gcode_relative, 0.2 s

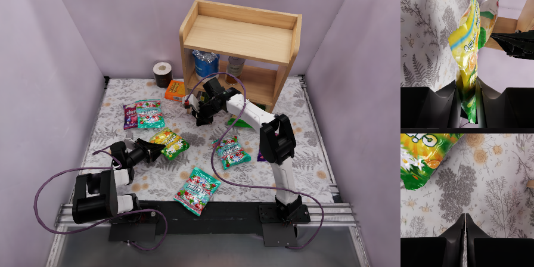R 376 46 112, -1 71 -71, 100 0 -1, 0. L 267 202 89, 73 -62 -29, 24 -17 96, 15. Camera -177 21 951, 51 1 -86, 0 -100 -2

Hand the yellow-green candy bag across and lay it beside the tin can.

T2 G91 G1 X0.2 Y0.2 Z0.3 A0.0 B0.0 C0.0 S0.0
